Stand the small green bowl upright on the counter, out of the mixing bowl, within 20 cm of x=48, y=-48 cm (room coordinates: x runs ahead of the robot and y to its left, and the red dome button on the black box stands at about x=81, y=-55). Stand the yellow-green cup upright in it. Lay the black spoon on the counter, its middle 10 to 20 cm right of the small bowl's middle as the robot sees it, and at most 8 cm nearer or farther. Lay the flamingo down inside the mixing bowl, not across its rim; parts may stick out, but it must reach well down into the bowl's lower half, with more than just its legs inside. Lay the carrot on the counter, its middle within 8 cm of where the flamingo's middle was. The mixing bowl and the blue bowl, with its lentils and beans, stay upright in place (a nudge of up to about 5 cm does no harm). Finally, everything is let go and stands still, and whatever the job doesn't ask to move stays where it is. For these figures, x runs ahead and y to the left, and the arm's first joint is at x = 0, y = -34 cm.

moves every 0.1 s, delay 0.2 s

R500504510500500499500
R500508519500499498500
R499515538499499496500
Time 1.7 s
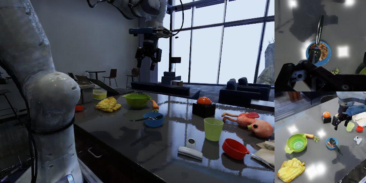C512 R508513417479598498432487572084e434439340

R498521554499499494500
R498527568499499493460
R499529576498500492460
R501529579498500492460
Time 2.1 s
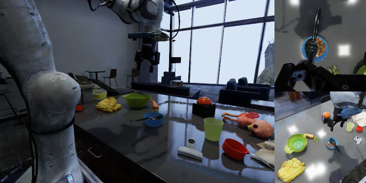C512 R507518427482598497430489570084e436439344

R504528580497500491460
R506528580497499491463
R507527581498499491475
R507527582498499491487
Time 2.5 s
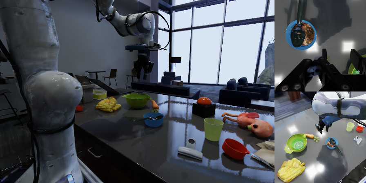C512 R505528448490599496428495569038e442441355

R507527582498500491500
R506529582498500490500
R506531582499500490500
R506538579499500491500
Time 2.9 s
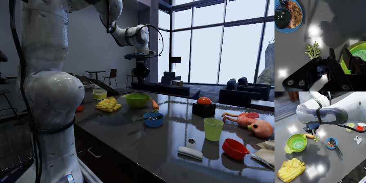C512 R504537470498600494426502567019e450446371

R507543575499500492500
R509547562500501494500
R510548550500501496500
R511540533501502497500
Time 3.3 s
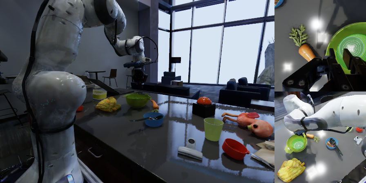C512 R504550491505600493425509565019e456456387

R511530521501502497500
R509514513501502497500
R507502508501502497500
R506494506501502497500
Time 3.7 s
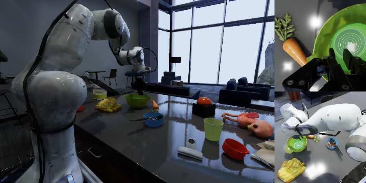C512 R505564500506600492425509565019e459465397

R505492506501502497500
R505493505501502497500
R504495504500502497500
R503496503
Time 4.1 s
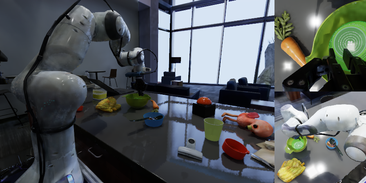C512 R506565500506600493425509565019e460466398

R501498502
hold
hold
hold
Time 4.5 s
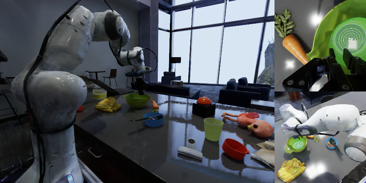C512 R506563501508599493426511566019e460466398

hold
hold
hold
hold
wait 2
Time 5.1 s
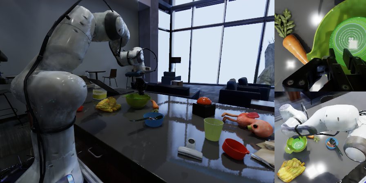C512 R507564501509599493426511567019e460466398

hold
R502504496
R503509492
R504513491
R503517492
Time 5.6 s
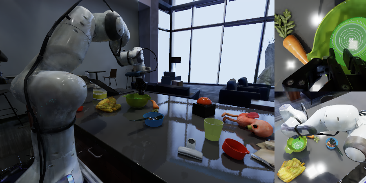C512 R507564501509599493426511567019e460467398

R502520493
R501521495
R501523495
R501523495
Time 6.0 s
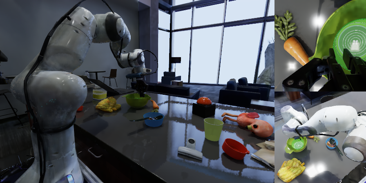C512 R508568500508599491427512567019e460468399

R501522495
R501521496
R501519496
R501518496
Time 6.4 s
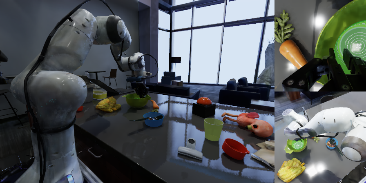C512 R508574499508599491426512567019e461469400

R501513496
R501508496
R501504496
R500502496
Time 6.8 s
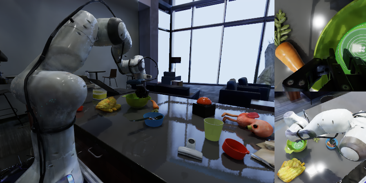C512 R508578499508599491426512566019e461471401

R500501496502500500481
R499500495501500500481
R499498494501500501482
R498497495500500501491
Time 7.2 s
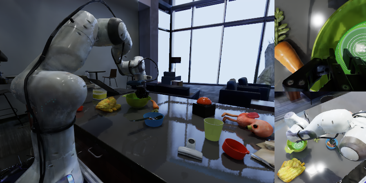C512 R509580500509599492426512566014e462470401

R498500496500500501491
R497502498500500501492
R497502499
R497502499
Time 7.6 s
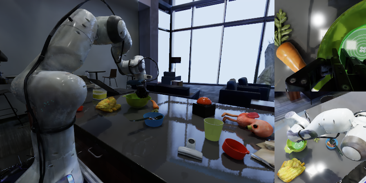C512 R509579498509599493426511567008e461469400

R498502499
R498502499
R498491499
R498479499
